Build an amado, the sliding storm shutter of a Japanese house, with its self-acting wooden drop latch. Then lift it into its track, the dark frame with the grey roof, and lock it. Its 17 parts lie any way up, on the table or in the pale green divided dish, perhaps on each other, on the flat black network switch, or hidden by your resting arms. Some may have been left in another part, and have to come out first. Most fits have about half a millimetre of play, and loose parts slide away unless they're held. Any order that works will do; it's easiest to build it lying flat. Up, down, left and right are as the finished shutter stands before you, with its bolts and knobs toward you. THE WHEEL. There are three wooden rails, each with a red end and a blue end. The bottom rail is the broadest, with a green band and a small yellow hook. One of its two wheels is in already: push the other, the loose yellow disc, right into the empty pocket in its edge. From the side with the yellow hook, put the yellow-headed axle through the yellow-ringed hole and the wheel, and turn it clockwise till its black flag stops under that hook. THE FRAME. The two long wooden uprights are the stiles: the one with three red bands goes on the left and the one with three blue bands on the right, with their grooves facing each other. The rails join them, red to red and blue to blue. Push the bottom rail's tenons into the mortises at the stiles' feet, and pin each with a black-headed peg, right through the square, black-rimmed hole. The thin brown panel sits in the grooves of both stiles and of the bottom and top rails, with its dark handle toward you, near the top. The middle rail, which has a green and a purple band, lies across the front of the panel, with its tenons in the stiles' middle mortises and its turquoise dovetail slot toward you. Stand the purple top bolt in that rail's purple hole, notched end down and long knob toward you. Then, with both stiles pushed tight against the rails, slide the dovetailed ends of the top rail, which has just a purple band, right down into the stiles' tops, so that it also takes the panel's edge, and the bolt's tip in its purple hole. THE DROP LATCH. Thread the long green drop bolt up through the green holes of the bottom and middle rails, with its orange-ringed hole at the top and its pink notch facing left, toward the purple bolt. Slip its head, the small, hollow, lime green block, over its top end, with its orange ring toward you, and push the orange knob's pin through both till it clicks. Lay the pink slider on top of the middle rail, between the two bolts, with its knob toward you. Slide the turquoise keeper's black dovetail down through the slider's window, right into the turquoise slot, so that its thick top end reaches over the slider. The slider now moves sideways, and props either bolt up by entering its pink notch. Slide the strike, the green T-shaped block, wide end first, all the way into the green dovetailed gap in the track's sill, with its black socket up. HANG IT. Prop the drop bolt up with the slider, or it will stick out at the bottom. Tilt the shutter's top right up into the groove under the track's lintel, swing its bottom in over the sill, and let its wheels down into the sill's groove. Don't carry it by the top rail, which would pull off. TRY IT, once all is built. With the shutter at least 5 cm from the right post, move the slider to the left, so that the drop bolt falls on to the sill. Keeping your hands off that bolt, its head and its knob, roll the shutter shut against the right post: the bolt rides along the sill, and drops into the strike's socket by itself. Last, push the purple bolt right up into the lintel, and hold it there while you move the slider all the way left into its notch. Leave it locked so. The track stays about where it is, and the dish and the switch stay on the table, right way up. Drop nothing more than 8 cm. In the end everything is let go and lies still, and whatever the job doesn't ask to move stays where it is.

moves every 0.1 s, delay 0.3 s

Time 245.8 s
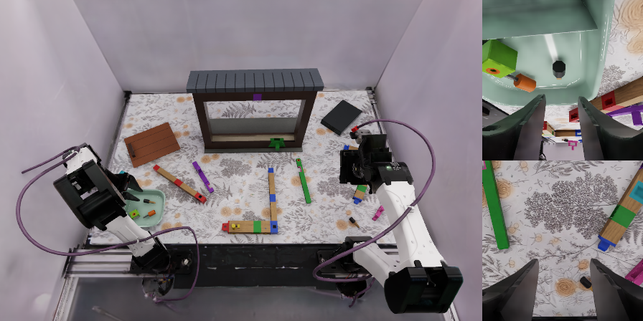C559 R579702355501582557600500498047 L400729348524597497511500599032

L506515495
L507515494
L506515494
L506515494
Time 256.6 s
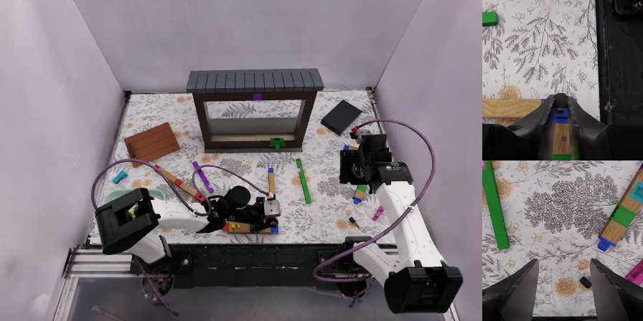C559 R579702355501582557600500498047 L524721321592540501502498400012

hold
L499501501
L498502501
L499502501
L499502500
L499502500
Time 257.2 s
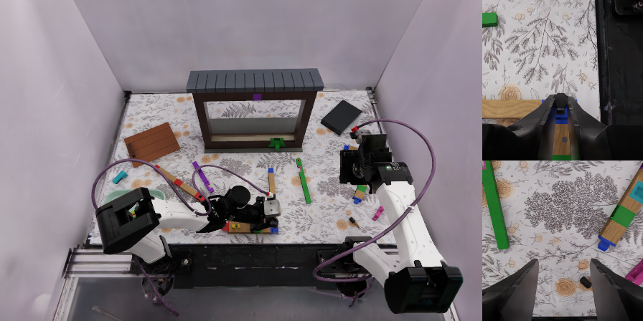C559 R579702355501582557600500498047 L524721321592539501502498400012

L499502499
hold
hold
L499502499
L499502499
L499502499
L499502499
L499502499
L499502499
L499502499
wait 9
L499502500
L500503500
hold
hold
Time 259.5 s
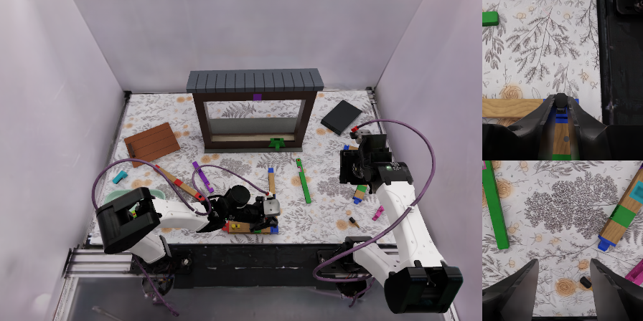C559 R579702355501582557600500498047 L524722322592539501502498400012

hold
hold
hold
hold
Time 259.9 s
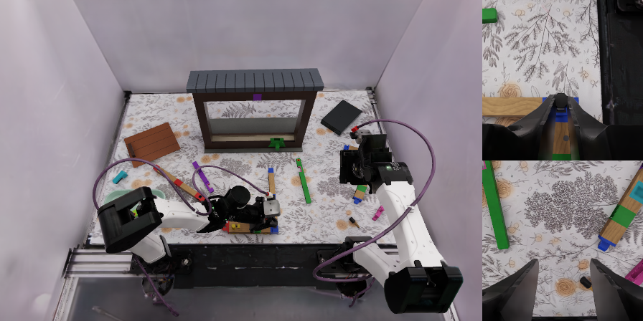C559 R579702355501582557600500498047 L524722322592540501502498400012

L500501500
L499502500
L499502500
L499502500
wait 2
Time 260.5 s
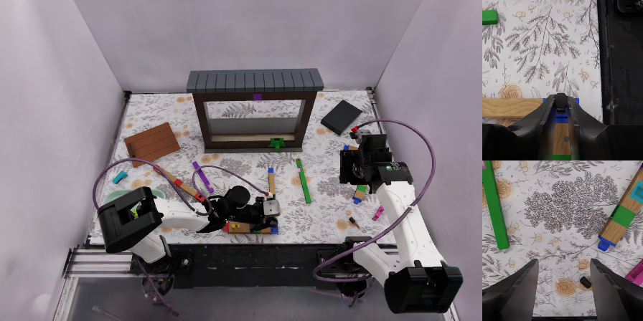C559 R579702355501582557600500498047 L524722322592539501502498400012

hold
L500503501
L500504501500500499490
L500503500
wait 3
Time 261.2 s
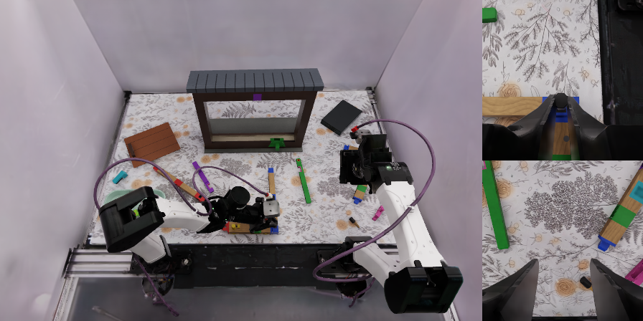C559 R579702355501582557600500498047 L524723322592539501502498400012

hold
L501501500
L501502500
L502502499
L502503499
L501503499
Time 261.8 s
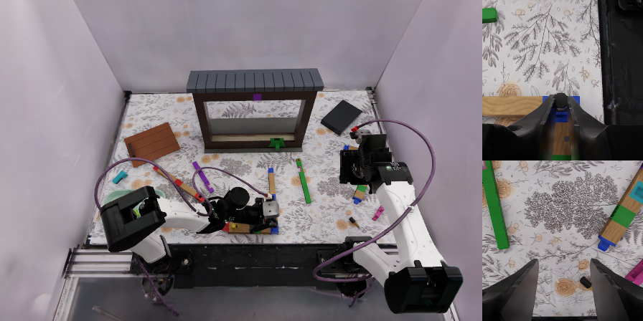C559 R579702355501582557600500498047 L524724322592539501502498400012

L500503499
L500503499
L499503499
L499503500
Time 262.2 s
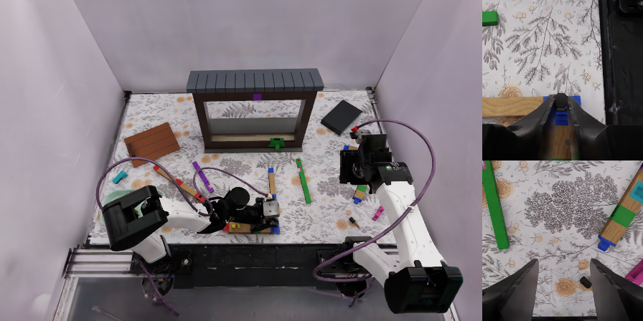C559 R579702355501582557600500498047 L524724322593537501502499400012

L499503499
L499503499
L499503499
L499503499
L499503500
L499503500
L499503499
L499503499
L499503500
L499503499
L499503500
L499503500
L499503499
L501503499
L502504498500500500490
L502504498
L501503498
L499503499
